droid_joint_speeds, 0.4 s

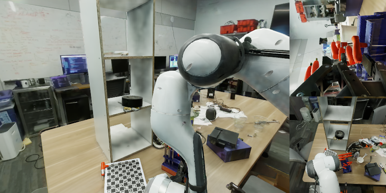R joints 15 53 16 -130 -89 81 95, 413 -33 117, 41 -91 -4, 4 6 -100, 30. Camera 82 436 628, 78 -56 -29, -58 -81 0

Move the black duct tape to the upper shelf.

[-0.14, -0.38, 0.30, 0.01, 0.28, 0.17, -0.30, 0.32]
